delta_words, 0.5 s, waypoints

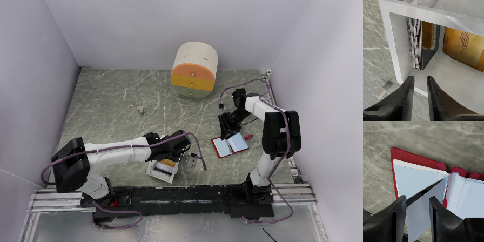R 246 893 450, -39 92 -7, 85 39 34, 27. L -20 838 370, 26 87 41, -31 48 -82, 13. Camera 938, 4 86 51, 100 -4 0

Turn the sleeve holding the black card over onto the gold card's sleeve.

R left 13 near 26 tipnear 5 cw 1 tipright 1 close 1 L left 9 up 3 away 1 ccw 2 close 1
